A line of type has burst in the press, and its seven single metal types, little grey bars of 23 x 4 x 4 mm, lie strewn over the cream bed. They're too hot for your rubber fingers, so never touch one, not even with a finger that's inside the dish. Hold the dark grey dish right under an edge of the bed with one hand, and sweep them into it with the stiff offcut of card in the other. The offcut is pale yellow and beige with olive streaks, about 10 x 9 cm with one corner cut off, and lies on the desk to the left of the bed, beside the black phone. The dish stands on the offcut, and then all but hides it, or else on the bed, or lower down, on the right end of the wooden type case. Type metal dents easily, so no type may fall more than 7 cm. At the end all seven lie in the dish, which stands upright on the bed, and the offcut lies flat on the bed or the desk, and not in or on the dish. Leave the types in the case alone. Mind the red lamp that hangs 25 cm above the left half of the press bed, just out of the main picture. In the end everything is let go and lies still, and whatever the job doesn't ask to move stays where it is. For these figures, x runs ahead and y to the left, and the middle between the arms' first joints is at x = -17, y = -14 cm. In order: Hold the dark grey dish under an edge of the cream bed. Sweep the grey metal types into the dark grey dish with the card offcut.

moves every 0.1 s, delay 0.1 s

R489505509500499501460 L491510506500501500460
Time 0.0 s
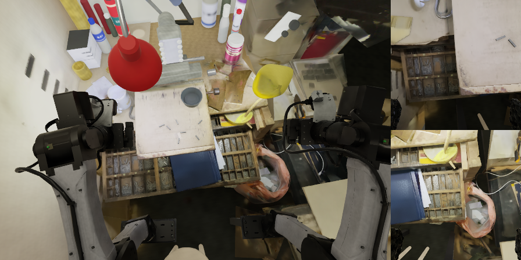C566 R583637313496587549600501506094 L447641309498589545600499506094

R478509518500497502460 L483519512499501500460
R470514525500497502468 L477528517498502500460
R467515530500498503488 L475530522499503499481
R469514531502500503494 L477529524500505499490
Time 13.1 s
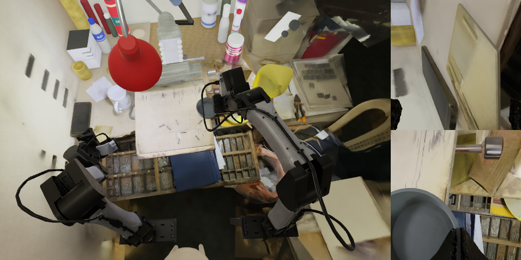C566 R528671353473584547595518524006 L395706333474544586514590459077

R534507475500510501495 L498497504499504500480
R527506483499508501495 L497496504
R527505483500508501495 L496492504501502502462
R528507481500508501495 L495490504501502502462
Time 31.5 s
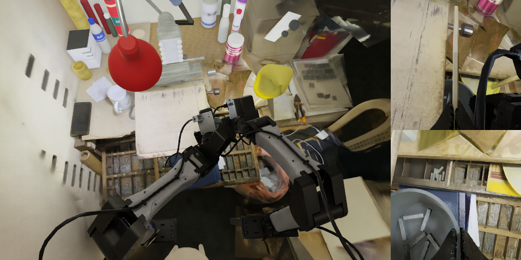C566 R536692342469584544594520528006 L521670333509554584593465512003

L501507498498501502498
L502507498
L502506498
L502506498
L501506499
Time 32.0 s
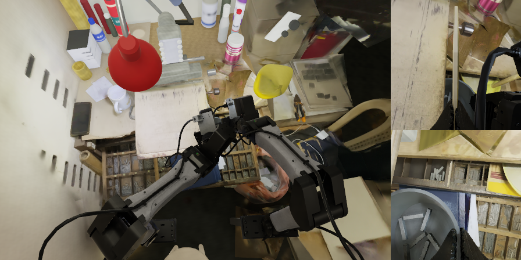C566 R536692342469584544594520528006 L521670333509554584593465512003

L501506499
L501505500
L500505500
L500503500
hold
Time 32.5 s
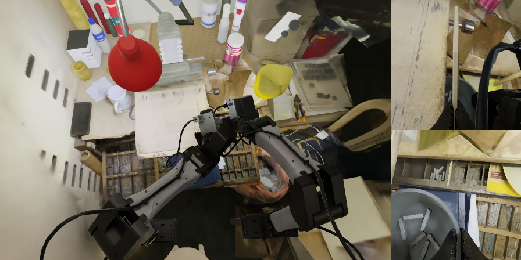C566 R536692342469584544594520528006 L521671333509555583593466512003

hold
R511500494500503500495 L486499496500504506498
R523501488500505500495 L472496493501508513498
R533502482500508500495 L460494489501512519498
R538498478501510500495 L452490487502514521498
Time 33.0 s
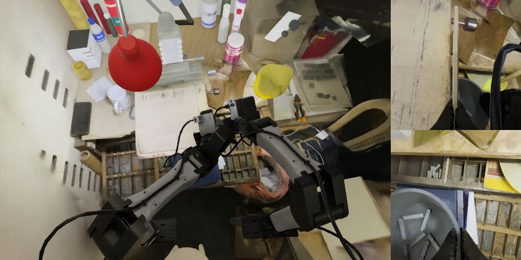C566 R539693340471585543595520525006 L518672332508556583596473509003

R532487482503509501495 L453487487503516522498
R527480485504509501495 L456491486502518523498
R518470488503508500495 L459494485501518524498
R512464487500508500495 L461496485501519524498
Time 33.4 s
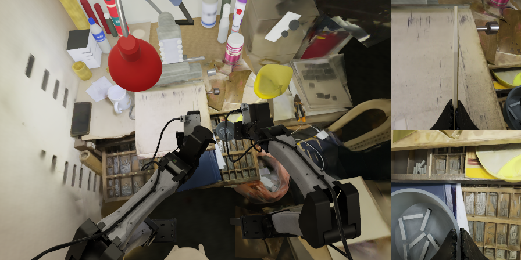C566 R548690336473584547596520518006 L503668329505554584600493499003

R508471488498507499495 L474498487500516518498
R503463493499507499495 L473501489500516518498
R501458494500508499495 L471502491500517519498
R487464494500506499495 L471505492501518522498
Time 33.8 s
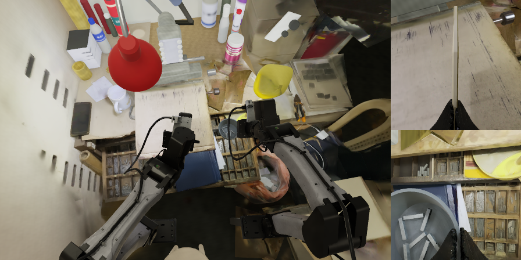C566 R549680335475584548597521513006 L490666327503555584598515486003

R472472493501504499495 L479503494502519522498
R476486491 L494502495502517516498
R476494494499503499495 L497502497502516515498
R475498499499504498495 L495500498503516515498
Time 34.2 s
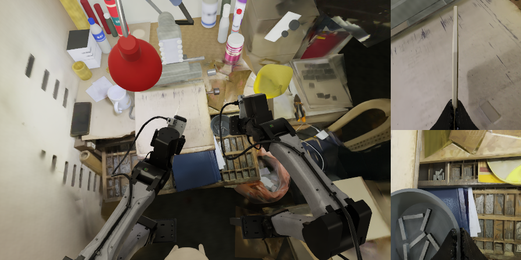C566 R540674334474584548596522515006 L484668326503556583592532476003

R476498502500504498495 L494498498504513513498
R468500501500502499495 L493497499504514513498
R468500502500503499495 L494496500505515514498
R472498504501504499495 L494496501505513512498
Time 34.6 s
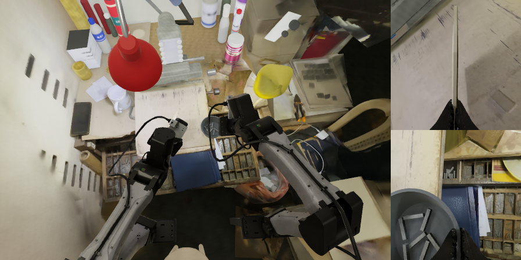C566 R530674333473584546596521517006 L481669326502557582583545466003

R469499505501503499495 L494497501506515514498
R469500505501503499495 L494496503507516516498
R476505505502504499495 L491496504508518518498
R485511503502504499495 L491495505508519519498
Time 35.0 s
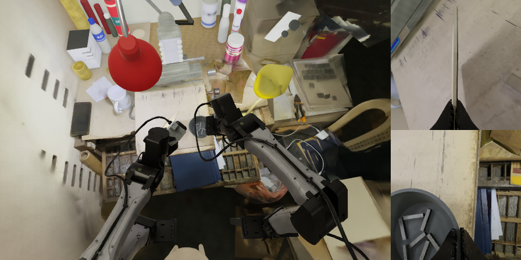C566 R518675334472585545596522519006 L477672326502558581570557457003

R497512504502505499495 L492494506508520520498
R501513506503505499495 L494493506508520520498
R502513504502504498495 L495495506508520520498
R503512503501504498495 L495497505508520521498
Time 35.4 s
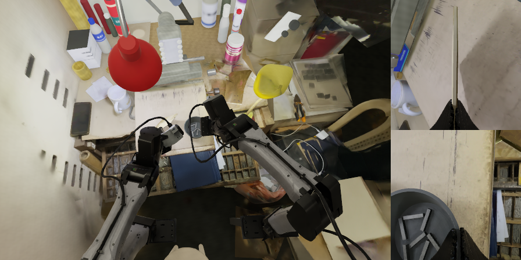C566 R516678334472585545596522518006 L472673328501557582547572449003

R502508503502504498514 L495498505508520521498
R502506502502503499510 L496498505507521521498
R502506502502503499508 L497498506507520521498
R503506500501503498500 L497500506507520521498
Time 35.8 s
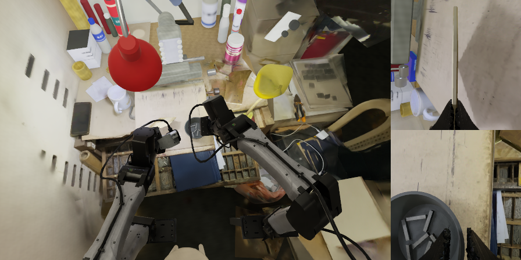C566 R515678335472584547596522518016 L468673329502556583522581445003

R504499498500503498500 L497507505506518518498
R503490498 L496513505505516516498
R503483496 L499509504505513510498
R504476495 L502508502503509505498
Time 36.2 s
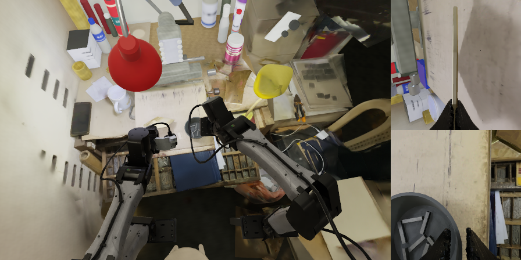C566 R516679335475584547597521515016 L465675331503553585501585447003

R505466492500500499531 L504507498494507502533
R507460488500500500531 L504506496485506501533
R510456483500500500517 L504506494479505500522
R512451478 L504500494477504500500
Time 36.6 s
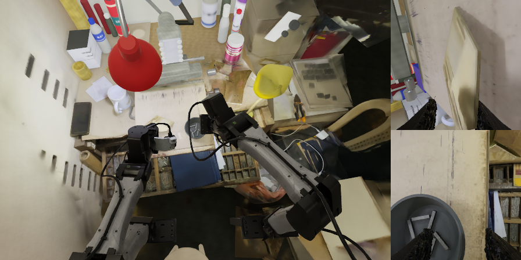C566 R516672334475585547597520515046 L465677331503561579496579439034

R511460481 L503506488474504499500
R509471485 L503513483471503499500
R508484489 L503509478472503499516
R506489491 L503502474475503499516
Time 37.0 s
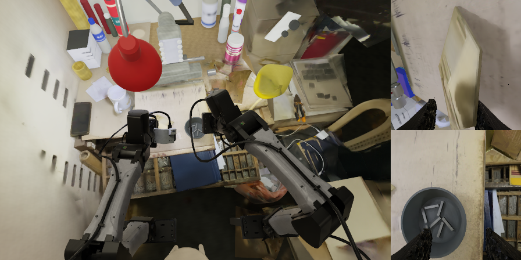C566 R518665331474584548597521515046 L465676332502575566495566425038

R505488493 L503493474481503498508
R504487494 L504490475487503498500
R503487495 L504492478490503498500
R502488497 L504493481492503497500
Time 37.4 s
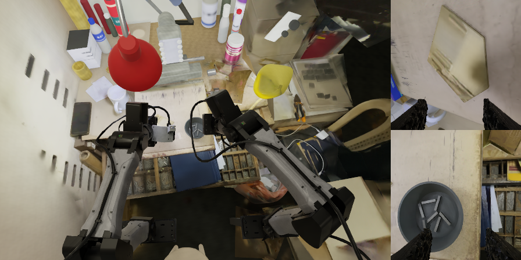C566 R519664330475585547597520515046 L465672327501585553494553415050

R501492498 L503491484495502497500
R501497499 L504490487497502497500
R500501500 L505490488497503497500
L505487489498503497500
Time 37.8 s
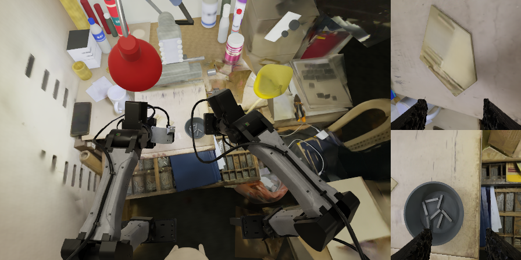C566 R519661329475584547597520515046 L464671325501587549494549413050

R500502501 L504486490499502497500
L504489491499502497500
L504492491499502497500
L504493492500502497500
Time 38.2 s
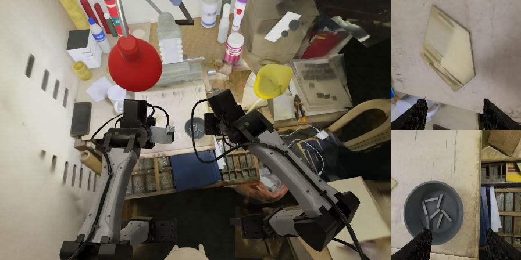C566 R519661329475584547597520515046 L464669324501588548494548413050

L505493493500502497500
L505493494501502497500
L504493494501502497500
L504493495501502497500
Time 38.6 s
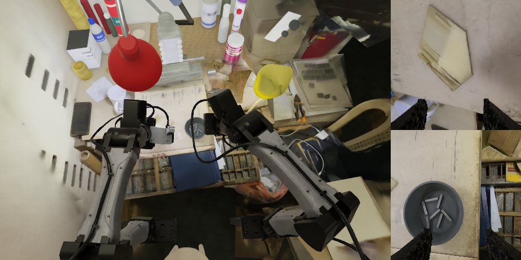C566 R519661329475584547597520515046 L464669323501588547494547412050

L504494497501502497500
L504497499
L502499500
hold
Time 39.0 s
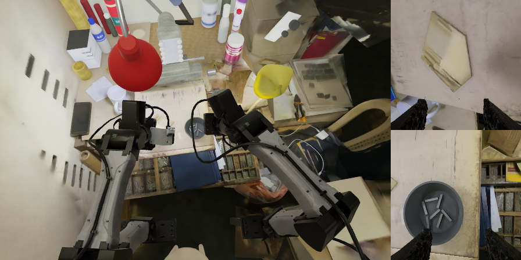C566 R519661329475584547597520515046 L466667322504588548494548413050

hold
hold
hold
hold
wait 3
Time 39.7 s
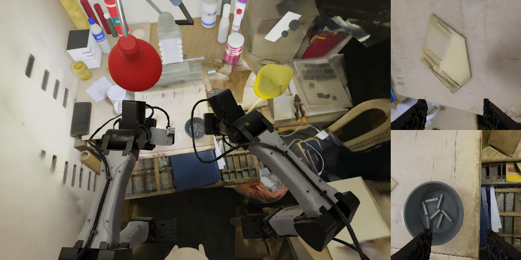C566 R519661329475584548597521515046 L466667322504588548493548413050

hold
hold
hold
hold
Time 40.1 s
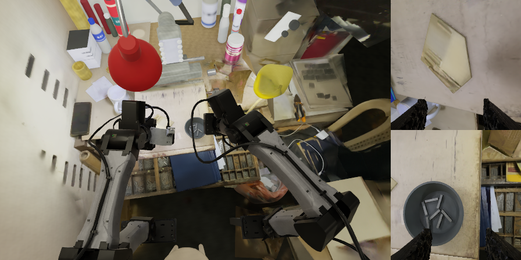C566 R519662329475584548597521515046 L466667322504588548493548413050

hold
hold
hold
hold
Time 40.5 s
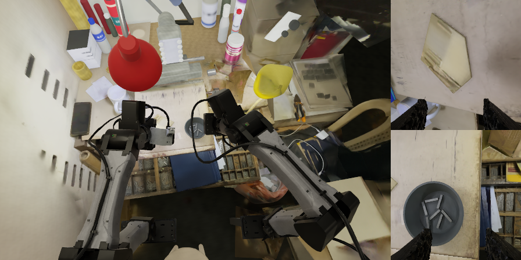C566 R519662329475584548597520515046 L466667322504588548493548413050

hold
hold
hold
hold
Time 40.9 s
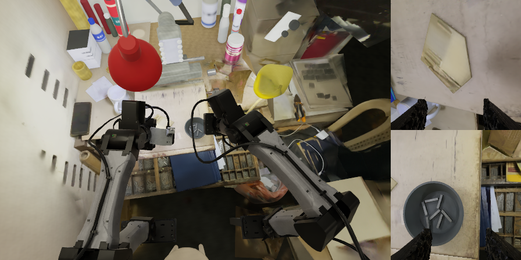C566 R519662329475584548597520515046 L466667322504588548493548413050

done
